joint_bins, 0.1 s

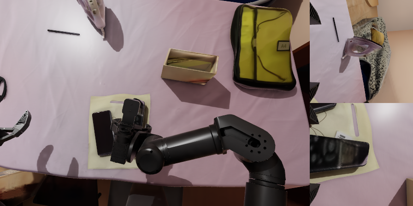R joints -88 -7 107 -115 -152 -28 -83, 346 90 49, 33 -3 -94, -10 -99 -1, 94. L joints 18 21 58 -136 22 51 -61, 372 446 214, 89 -36 -28, -38 -92 -2, 94. Camera 304 29 861, 16 -2 -99, 10 -99 3

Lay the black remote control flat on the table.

130 129 132 131 129 127 132 255 128 128 128 128 128 128 128 255
